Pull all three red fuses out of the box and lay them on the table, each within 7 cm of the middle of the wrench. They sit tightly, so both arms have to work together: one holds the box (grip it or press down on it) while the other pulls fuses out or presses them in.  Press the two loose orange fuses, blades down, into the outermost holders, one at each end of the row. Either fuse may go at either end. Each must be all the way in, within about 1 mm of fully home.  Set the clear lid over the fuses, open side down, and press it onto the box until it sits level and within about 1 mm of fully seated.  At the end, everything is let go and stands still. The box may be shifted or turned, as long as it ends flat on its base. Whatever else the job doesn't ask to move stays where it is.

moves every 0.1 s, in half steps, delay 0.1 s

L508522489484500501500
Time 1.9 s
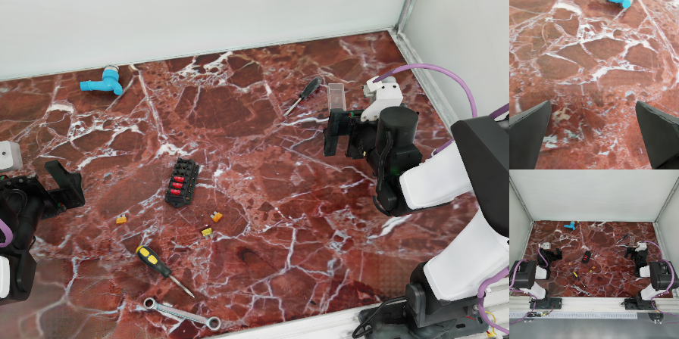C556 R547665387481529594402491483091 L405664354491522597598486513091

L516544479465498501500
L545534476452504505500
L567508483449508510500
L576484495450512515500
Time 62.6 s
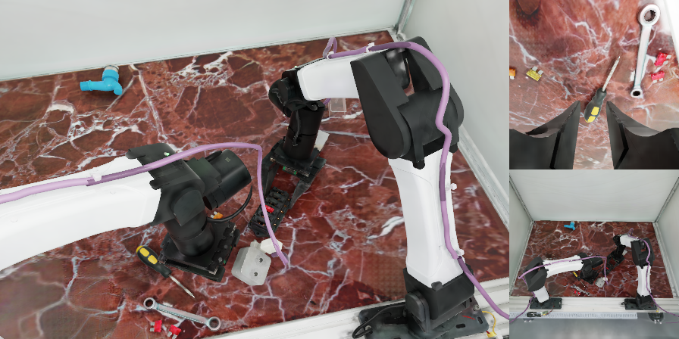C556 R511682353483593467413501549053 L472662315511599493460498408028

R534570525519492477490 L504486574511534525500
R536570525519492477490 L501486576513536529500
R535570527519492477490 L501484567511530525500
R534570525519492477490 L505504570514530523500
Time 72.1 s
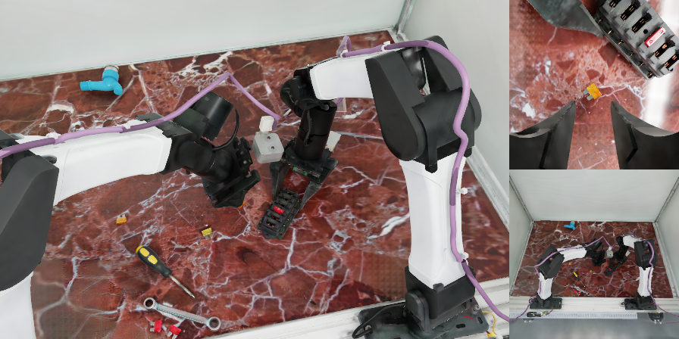C556 R518680351483593468415502552053 L490671350557581515523501403037

R536514503508504500490 L482530468485554546500
R511514504506498501490 L480530466489554547500
R504508503506496501490 L479524471493554547500
R504502503 L476522477495552548500
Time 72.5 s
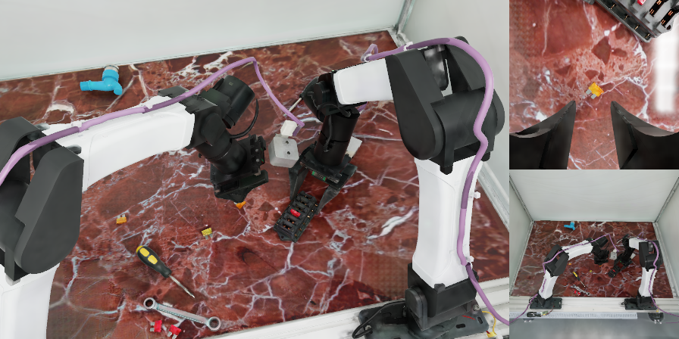C556 R525682350482594470418502557053 L492670350545590500498501400037

R504502503 L477520481497554548500
R509512508505498497490 L475522481501552549500
R514520511507496493490 L473522480501554549500
R519530516510496490490 L473520482505552548500
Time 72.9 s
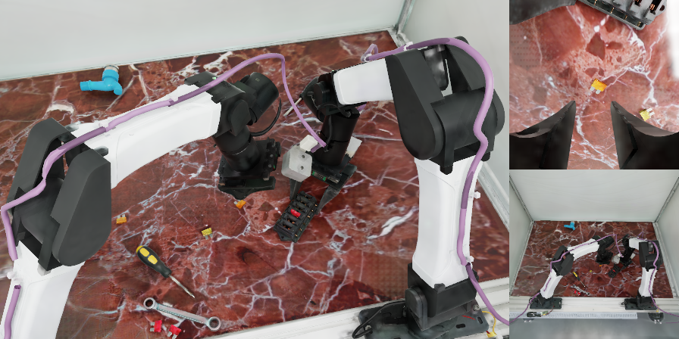C556 R525682350482593470417502556053 L493669350529596496476503403037

R523538519513496488490 L478518489507552546500
R527546520513496484490 L477524493511550547500
R532556525516494481490 L480528498515548550500
R532554525516494481490 L480538498517544550500
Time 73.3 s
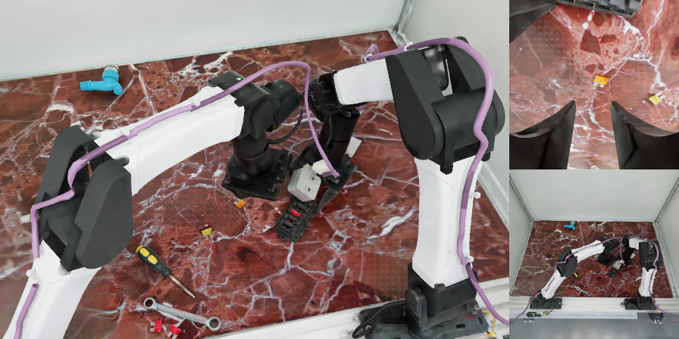C556 R525682350481593470417501556053 L494668351514599499456505411037

R532554525516496481490 L482544500519540549500
R532554525514496480490 L480538500515532540500
R532554523514496480490 L480538500511526535500
R532554523514496480490 L476542495508522532500
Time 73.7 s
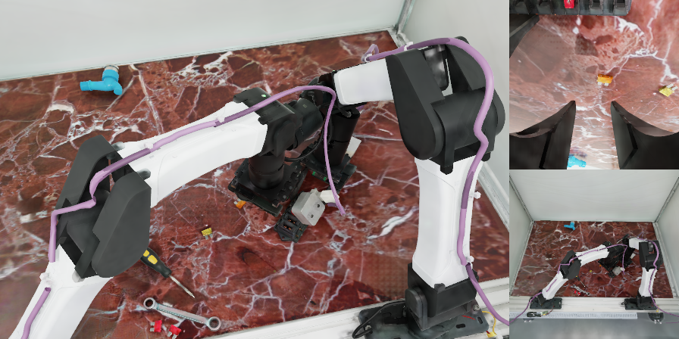C556 R525682350481593470417501555053 L495670351500600508442506419037

R530554522514496480490 L479546494506520532500
R530554522514496480490 L481544492503518527500
R532554523514496480490 L484542489499514524500
R532554523514496480490 L481542484498512522500
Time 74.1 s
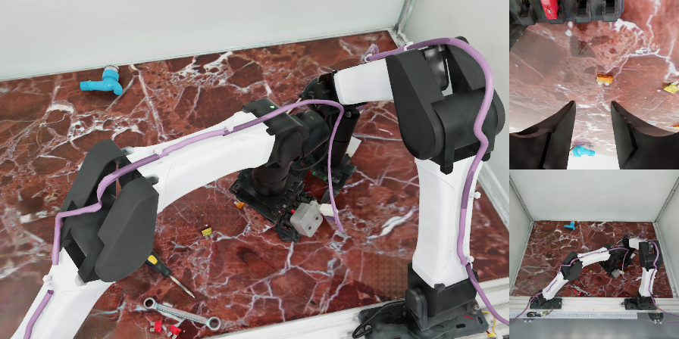C556 R525682350481593470417501555053 L494672350495599512438506422037

R532554523514496480490 L480540486496510522500
R532554523514496480490 L480540486496510520500
R532554523514496480490 L484532489497510518500
R530554522514496480490 L483530491495508517500
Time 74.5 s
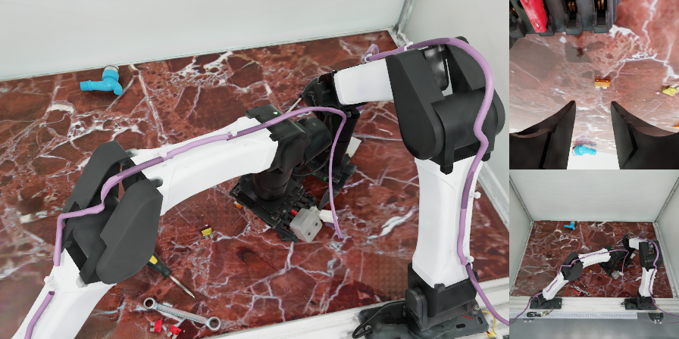C556 R525682350481593470417501555053 L494673350493599512437505423037

R532554525514496480490 L482528490495508517500
R532554523514496480490 L483528491495508515500
R532554523514496480490 L485524493495506513500
R530554522514496480490 L487516491496506511500
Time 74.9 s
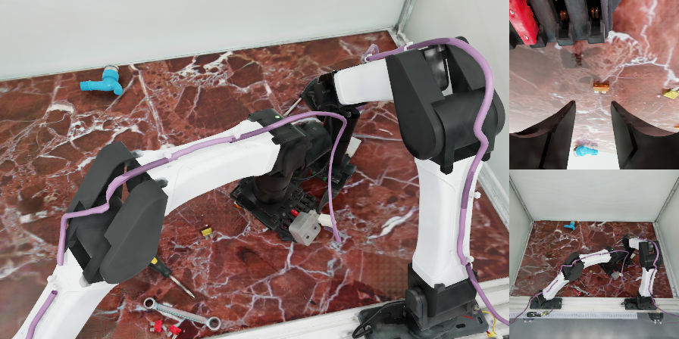C556 R525682350481593470417501555053 L494676350490599512435502424037

R530554522514496480490 L489508494496502507500
R532554523514496480490 L493502495
R532554523514496480490 L496498497
R532554523514496480490
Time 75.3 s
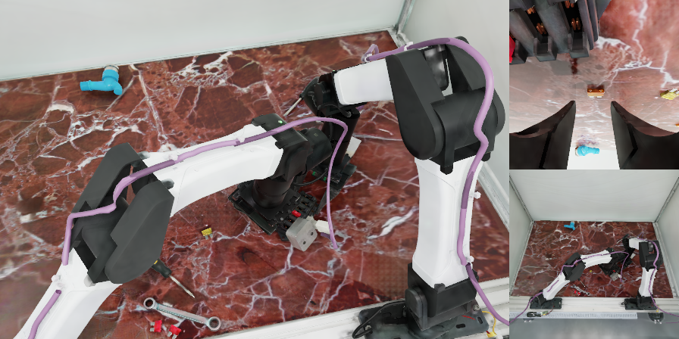C556 R525682350481593470417501555053 L492677349487599511434499425037

R530554522514496480490
R530554522514496480490
R532554525514496480490
R532554525514496480490
R532554523514496480490 L504506503502500498500
R530554522514496480490 L506514503
R530554522514496480490 L507520504503502496500
R532554523514496480490 L506520501
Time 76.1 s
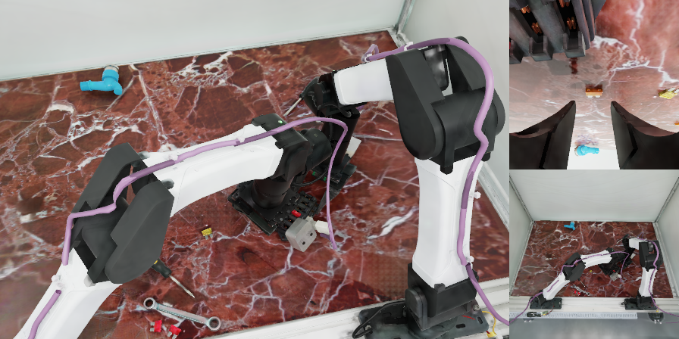C556 R525682350481593470417501555053 L493677349487599511434499425037

R532554523514496480490 L504524501
R532554523514496480490 L504522501
R532554525514496480490 L506518501
R532554523514496480490 L504516501
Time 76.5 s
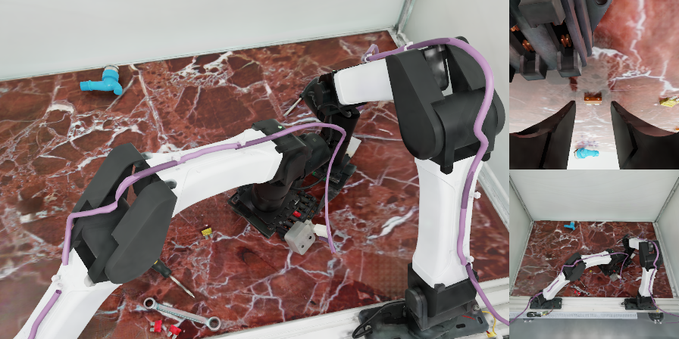C556 R525682350481593470417501555053 L492680348486599510434499425037

R530554522514496480490 L504512501502502498500
R530554522514496480490 L504508503
R530554524514496480490 L504506503
R532554525514496480490 L504506503
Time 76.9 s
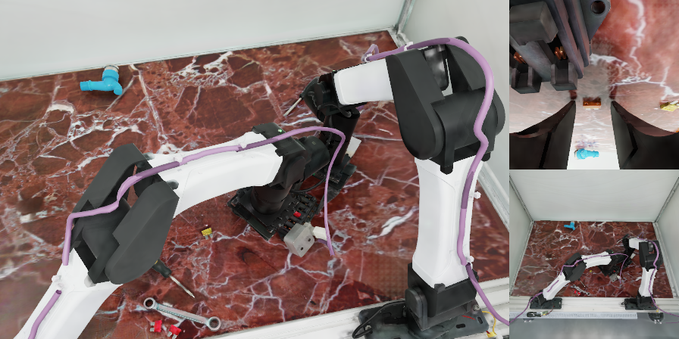C556 R525682350481593470417501555053 L492681348486598511433499425037

R532554523514496480490 L504506501
R532554525514496480490 L504506501
R530554522514496478490 L502506500
R530554522514496480490 L502506500
R532554525514496480490 L500506500
R532554525514496480490 L502506500
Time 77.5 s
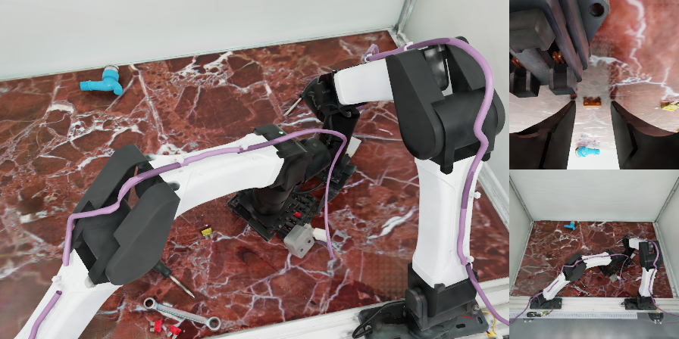C556 R525682350481593470417501555053 L492681348485598512433499426037

R532554523514496480490 L500502500498500498500
R530554522514496480490 L500500500500500500500
R530554524514496480490 L507492493498498500500
R532554523514496478490 L515484487496498497500
R532554523514496480490 L518488491
R532554525514496480490 L517494495
R532554525514496480490 L513502498
R532554523514496480490 L507506497496496497500
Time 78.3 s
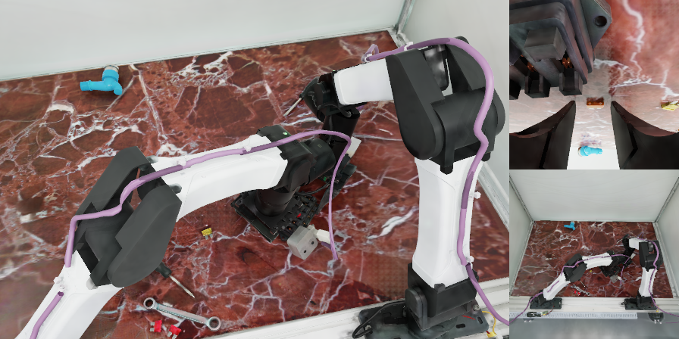C556 R525682350481593470417501555053 L494680348485598513432500427037

R530554522514496480490 L505504497496496497500
R530554522514496478490 L505504497496496497500
R532554523514496480490 L505504497496496497500
R532554525514496480490 L505504497496496497500
R532554525514496480490 L505504497496496497500
R530554522514496480490 L505504497496496497500
R530554522514496480490 L505502497496496497500
R530554524514496480490 L503502496
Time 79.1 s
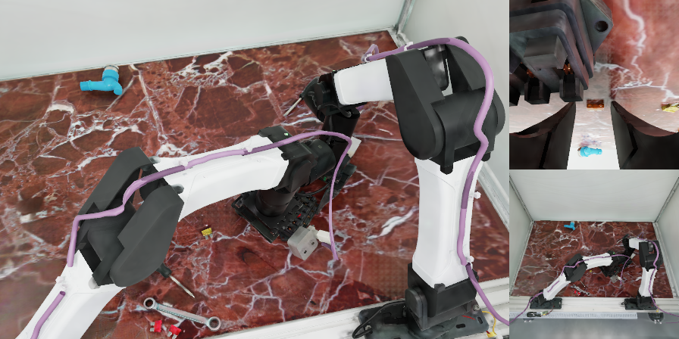C556 R525682350481593470417501555053 L494681348485598513432499427037

R532554523514496480490 L503502496
R532554525514496478490 L503504496
R532554525514496480490 L503502496
R532554525514496480490 L503502496
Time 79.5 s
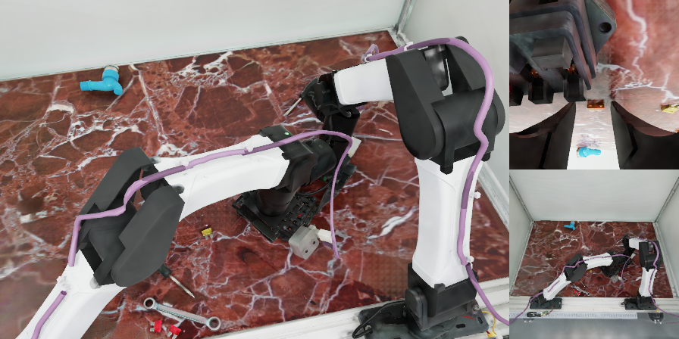C556 R525682350481593470417501555053 L494681348485598512433499426037

R532554525514496480490 L503502496498500498463
R530554522514496480490 L500502498498500498463
R530554522514496480490 L498502498500500500475
R532554523514496480490
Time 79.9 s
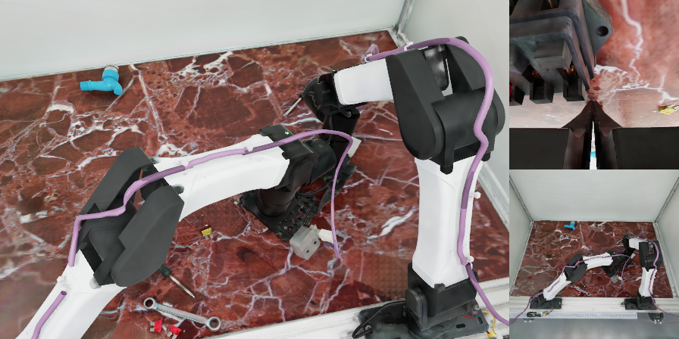C556 R525682350481593470417501555053 L494681347486598511433499425000

R532554523514496480490
R532554523514496478490
R532554525514496478490 L494468489487500493500
R532554523514496480490 L493434474472498484500
R532554523514496480490 L505410476469488473500
R532554525514496480490 L513388484470478466500
R532554523514496480490 L522388502479468463500
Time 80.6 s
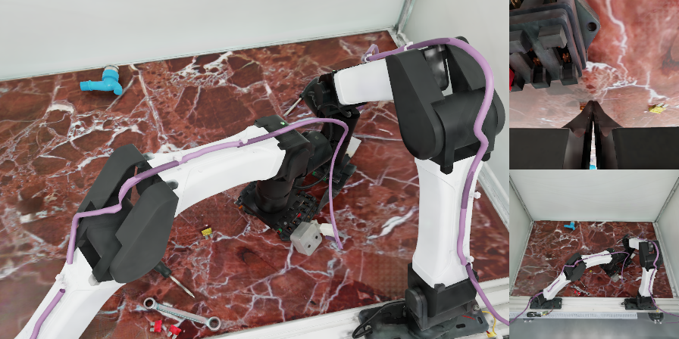C556 R525682350481593470417501555053 L495678345493600499436495424000

R530554522514496480490 L523404507483462464500
R530554522514496478490 L522426504485458464500
R532554523514496478490 L522446504484454466500
R532554523514496480490 L523454507487454465500
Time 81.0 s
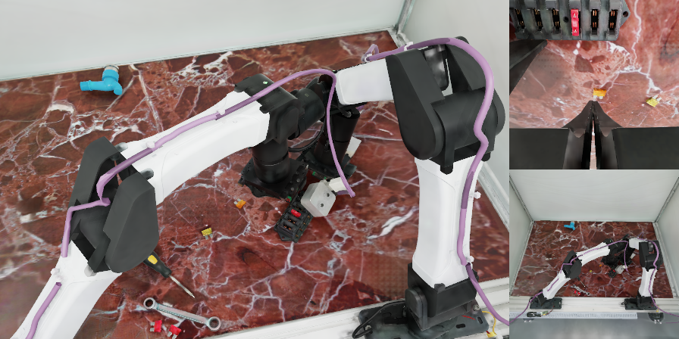C556 R525682350481593470417501555053 L500668346515598489451498413000

R532554525514496480490 L530448514491452462500
R532554525514496478490 L535442521496450458500
R532554523514496478490 L535432521501450455500
R532554525514496480490 L538418526505450452500
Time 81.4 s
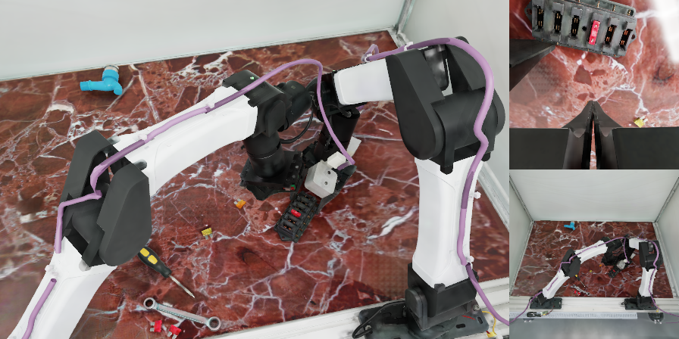C556 R525682350481593470417501555053 L502669346530594486472494404000

R532554525514496480490 L539412528510450451500
R532554523514496480490 L542410535512450447500
R530554522514496480490 L542416535514448448500
R530554522514496478490 L540418536516448448500
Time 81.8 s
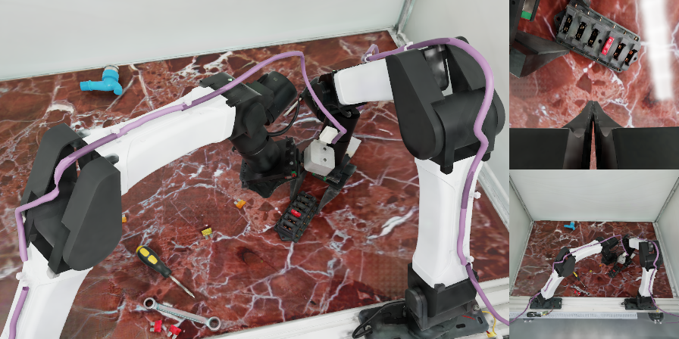C556 R525682350481593470417501555053 L505666345548587493493496400000

R532554525514496480490 L541416541518448449500
R532554525514496480490 L541410543521448447500
R532554523514496480490 L540408545523446445500
R532554525514496478490 L536406544527446446500
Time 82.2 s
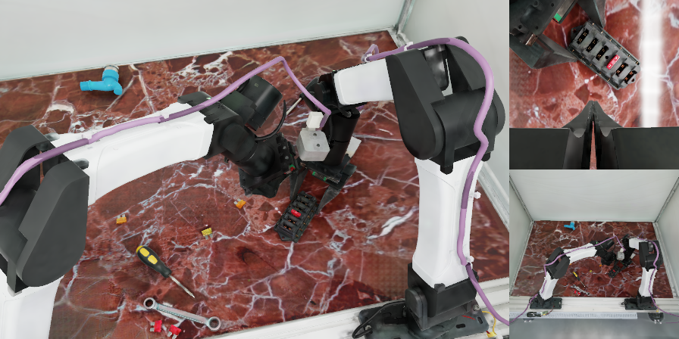C556 R525682350481593470417501555053 L507664345560580505513497401000

R530554522514496478490 L536404546531446447500
R532554525514496480490 L535402550534444450500
R532554525514496480490 L533400551536442450500
R532554525514496480490 L533400547540442451500
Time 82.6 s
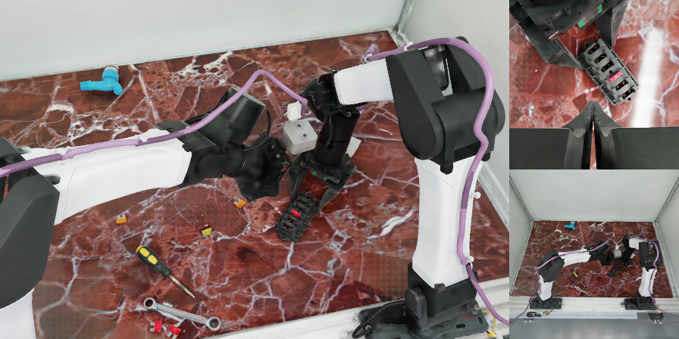C556 R525682350481593470417501555053 L509662345570568523535496406000

R530554522514496478490 L530398545542440451500
R530554522514496478490 L528394546544438452500
R532554523514496480490 L523390547546436452500
R532554525514496480490 L519388547548436450500
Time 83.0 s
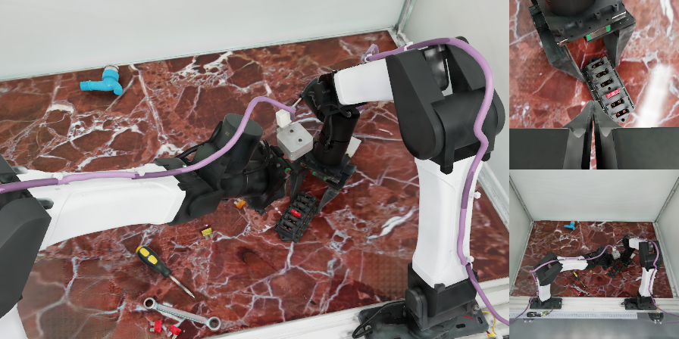C556 R525682350481593470417501555053 L513661344570554547556500417000

R532554523514496478490 L513386545548436450500
R532554523514496478490 L512386541550436453500
R532554523514496480490 L511386537550436453500
R532554525514496480490 L517404536543446459500
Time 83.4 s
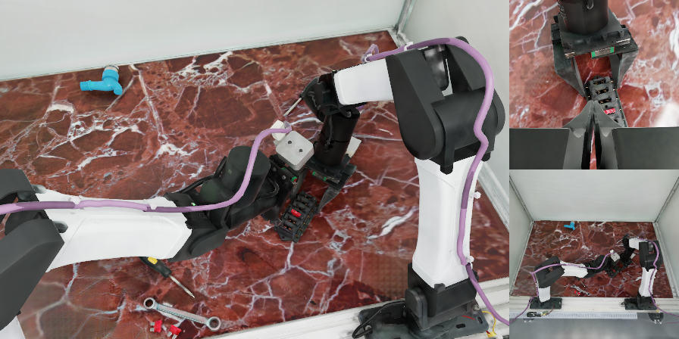C556 R525682350481593470417501555053 L517657344564536568572504430000

R532554525514496480490 L517432536533456466500
R532554523514496478490 L513458537525464474500
R530554522514496478490 L510464534520470480500
R532554523514496480490 L506448532518474479500
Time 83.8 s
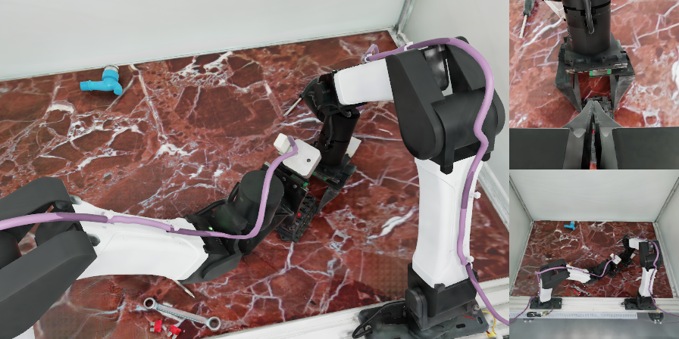C556 R525682350481593470417501555053 L520659345557527578580506440000

R532554525514496480490 L511438527516482479500
R532554525514496480490 L515436525514486480500
R532554525514496478490 L517442526514488482500
R530554522514496480490 L518450524511488484500
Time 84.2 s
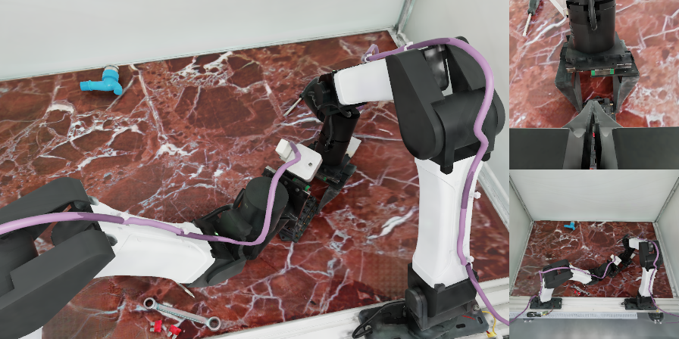C556 R525682350481593470417501555053 L521659346556525579581506441000

R532554523514496480490 L518456524511490486500
R532554525514496480490 L514450521511490486500
R532554525514496478490 L512444521511490484500
R532554523514496478490 L510440520511490484500
